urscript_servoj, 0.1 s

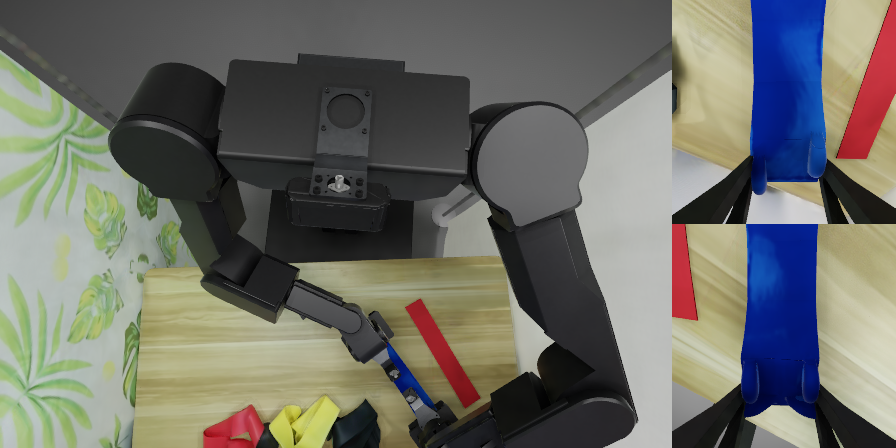R joints -23 1 73 -83 -28 -30 86, 373 89 100, -4 8 -100, 65 -76 -9, 48. L joints 62 -29 -101 64 -28 -61 14, 553 246 95, -6 4 -100, -66 75 7, 48. Torso joints 0. Base. Camera 293 6 1028, -19 -2 -98, -8 100 0
servoj([-0.3994, 0.0210, 1.2657, -1.4573, -0.4942, -0.5262, 1.4923]) # right
rq_move(133) # right
servoj([1.0806, -0.5017, -1.7628, 1.1158, -0.4931, -1.0696, 0.2358]) # left
rq_move(133) # left
set_torso([0.000])
set_base([0.000, 0.000, 0.0000])

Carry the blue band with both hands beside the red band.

servoj([-0.4056, -0.0398, 1.3115, -1.3622, -0.5195, -0.5938, 1.4450]) # right
rq_move(243) # right
servoj([1.0921, -0.5017, -1.8450, 1.0672, -0.5742, -0.9868, 0.3457]) # left
rq_move(243) # left
